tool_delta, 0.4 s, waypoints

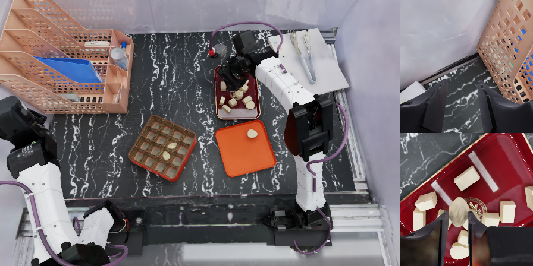R 110 828 487, -40 88 27, 58 1 82, 23. L -498 649 262, -78 42 46, 45 -13 88, 40. Camera 894, 0 94 34, 100 1 0

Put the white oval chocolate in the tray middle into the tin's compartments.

R542418461489506515489 L500500500500500500501
